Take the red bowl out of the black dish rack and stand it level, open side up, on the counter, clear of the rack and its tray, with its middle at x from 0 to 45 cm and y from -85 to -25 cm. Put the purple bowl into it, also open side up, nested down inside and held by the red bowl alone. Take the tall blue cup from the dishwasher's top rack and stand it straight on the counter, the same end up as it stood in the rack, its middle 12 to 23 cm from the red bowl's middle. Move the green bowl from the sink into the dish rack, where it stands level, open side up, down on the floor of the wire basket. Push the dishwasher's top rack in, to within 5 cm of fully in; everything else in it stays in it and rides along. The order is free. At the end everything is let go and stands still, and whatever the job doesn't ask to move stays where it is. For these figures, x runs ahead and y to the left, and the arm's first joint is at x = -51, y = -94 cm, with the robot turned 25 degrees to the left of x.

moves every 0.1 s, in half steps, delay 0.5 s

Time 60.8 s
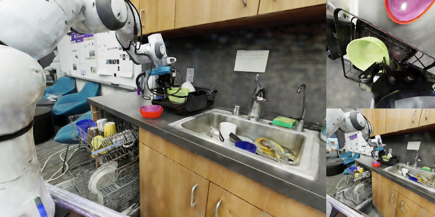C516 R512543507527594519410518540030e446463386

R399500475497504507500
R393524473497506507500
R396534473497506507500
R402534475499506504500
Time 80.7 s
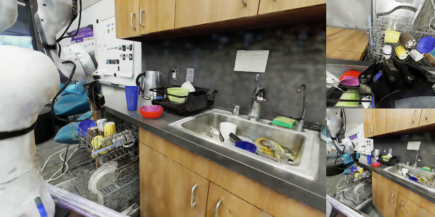C516 R415566465524593528421502562031e416434358

R453580488513502484500
R457580496512504482500
R459582503513504480500
R460584509515502478500
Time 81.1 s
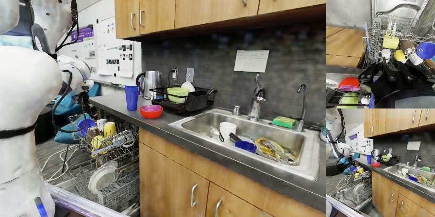C516 R405579459529590533421503561031e411437364

R460588514515502478500
R462592518515502481500
R465592521514502483500
R476570524510500488500
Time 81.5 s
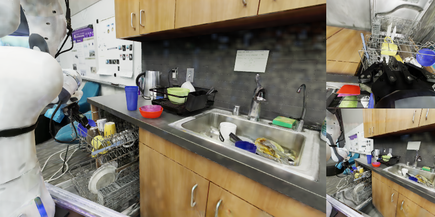C516 R398589454533587536421505561031e405441369

R483564527510500488500
R489554532510500490500
R492550532510500490500
R490546528510500490500
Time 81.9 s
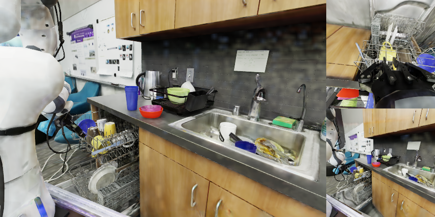C516 R392600452540582540422508562031e397449375

R490542525510500490500
R490536522509500492500
R491532521509500492500
R494528521508500493500
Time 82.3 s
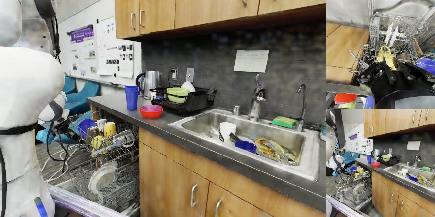C516 R389609453544580542422510562031e391456380

R494526521508500493500
R494524521506500492500
R495520519506500492500
R495516516507500495500
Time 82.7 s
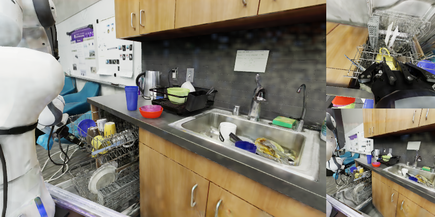C516 R388615454546578543423511562031e388461383

R497512513507500495500
R498508512507500495500
R498506512507500495500
R498506512507500495500
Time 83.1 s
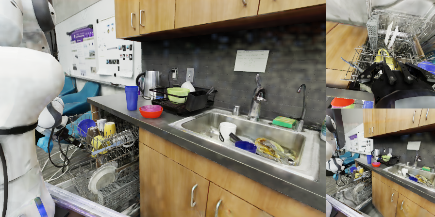C516 R387618455547577544423511562031e386464384

R497506510
R498506506
R499504504
hold
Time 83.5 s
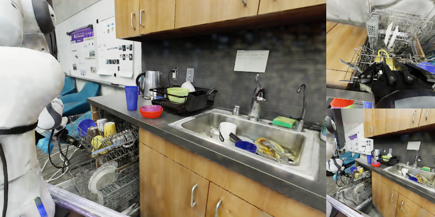C516 R387619455547576544423511563031e385466385

hold
R503496500
R503496500
R503498500
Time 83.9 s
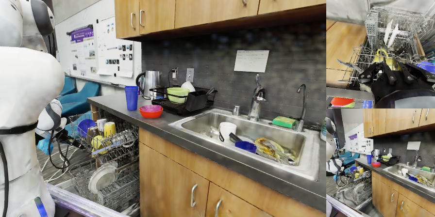C516 R386619456549574546423511563031e384467385

R503498500
R503498500
R503498500
R503498500
R511498509499500502470
R521498519499500502470
R529498528499498502473
R534500535497498500482
R537504540499498502492
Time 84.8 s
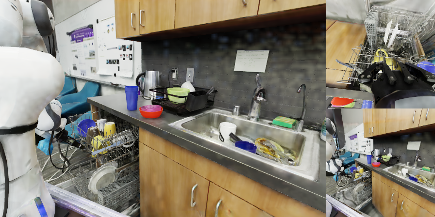C516 R386620457549574546423511563030e384467385

R536508544
R550508559502500501500
R565508575506500499500
R575508586510502498500
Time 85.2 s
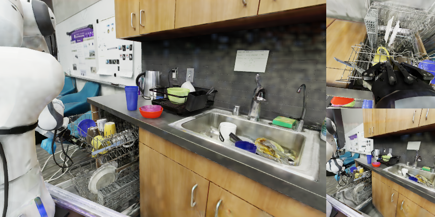C516 R391618460550573547424511564000e385468386

R581508591510502498500
R580508592513504497500
R577508590511504499500
R575510589511502499500
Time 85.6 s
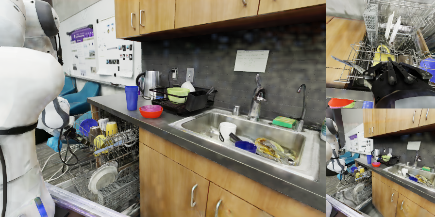C516 R395618464550572548424510564000e387468387

R573512587511502499500
R570514585510502500500
R570516585510502500500
R569518584512502502500
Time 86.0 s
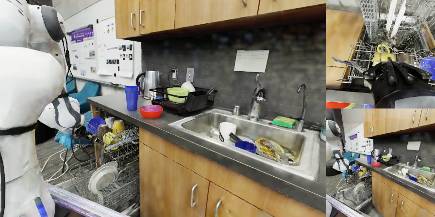C516 R406618475552569551425509566000e390472391

R566522581509502502500
R548524562506500502500e537548527
R542526557506500502500e537546524
R535526549
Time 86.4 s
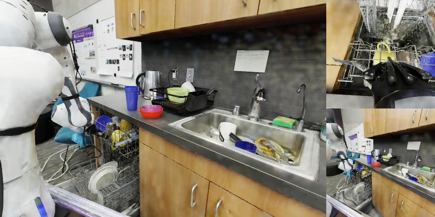C516 R417617486555564554426507567000e394476394

R529526544505500504500
R524526537
R519526533502500504500
R515524530
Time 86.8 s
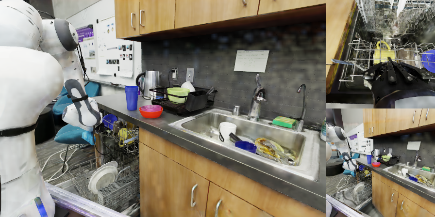C516 R426616496557560556428504569000e398481397

R511524524502500504500
R510524523
R510524523e527528511
R511524522e528528513
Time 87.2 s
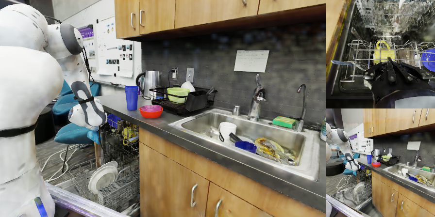C516 R431616501558558558428503569000e401484399

R511524519500500503500
R509522515
R504522511
R501522506
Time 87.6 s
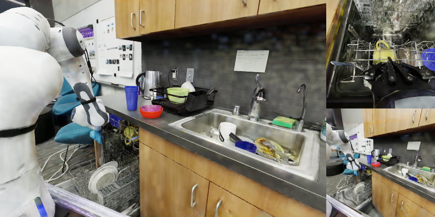C516 R434616504558557558429502570000e402486400

R499522504
R499522504
R502520504
R503516503
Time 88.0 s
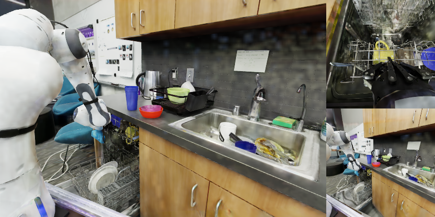C516 R435616506558556559429500570000e404487401

R503508503
hold
R496496502
R493494499
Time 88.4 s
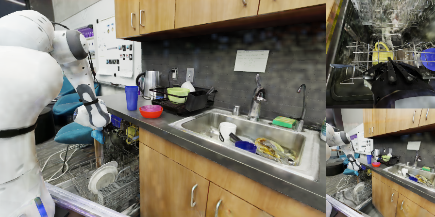C516 R435618506558557559429500570000e404488401

R493494499
R497494497
R500496497
R501496496
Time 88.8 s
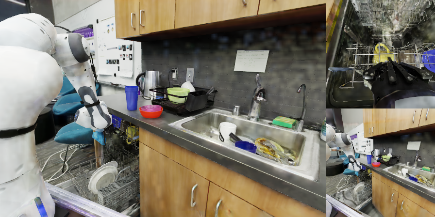C516 R436620507558557558429500570000e405491401

R501496496
R501496496
R501496496
R482484478500500500540
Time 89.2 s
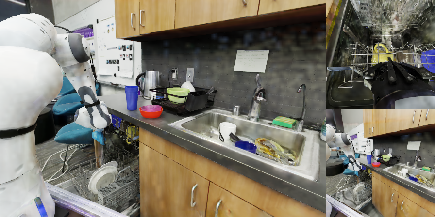C516 R435620507557557559428500570000e405491401

R467476461500500500540
R467474461500500500540
R462470454500500500540
R465470451502502501540
R470472451503504503540
R475476454503504503540e497454485
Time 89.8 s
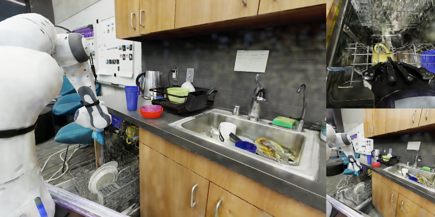C516 R434619506557557559428501569012e405489401

R480478458503504503538e503458487
R485482465503504503529
R489484468502504504520
R494486472502504504511
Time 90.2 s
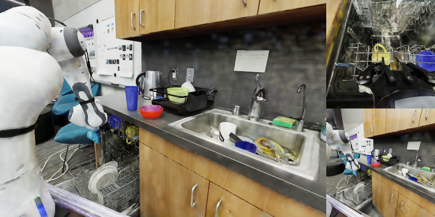C516 R429616502557558559427502568045e402485400

R496486473505504504500
R494488475505504504500
R495490478505504504500e512480494
R497492482e511484496
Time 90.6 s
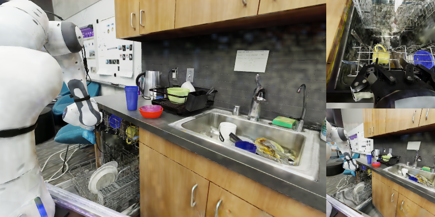C516 R424614498557557559427502568081e401481398

R500494484503504503500
R504496488502504504500
R506496489
R505496491
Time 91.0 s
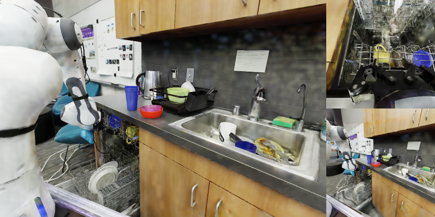C516 R423613496557557559427502569088e401478397

R505498491
R502498494
hold
hold
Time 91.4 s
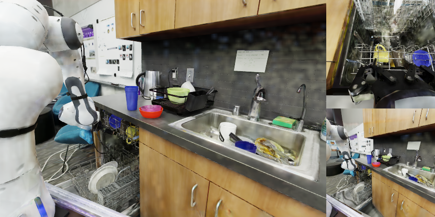C516 R422612495557557559427502569088e402477397

hold
hold
hold
hold
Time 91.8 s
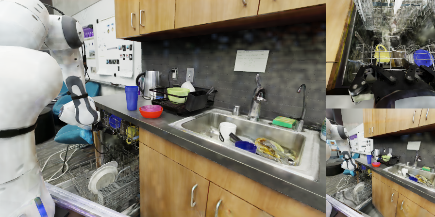C516 R423612494557558558428501570088e403476397

hold
hold
hold
hold
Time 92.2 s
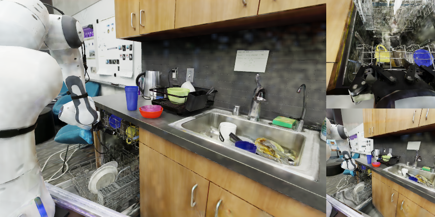C516 R423612494557558558428500570088e403476396

hold
hold
hold
hold
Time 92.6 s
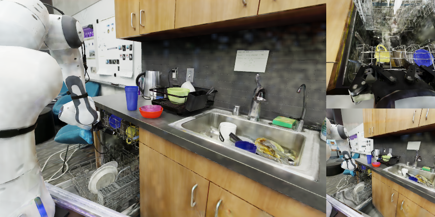C516 R423612494557558558428500570088e403476396

hold
hold
hold
hold
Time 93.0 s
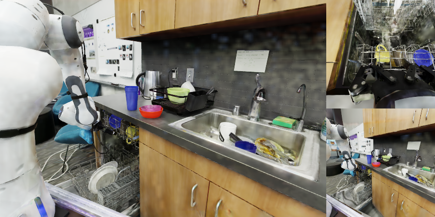C516 R423612494557558558428500570088e403476396

done
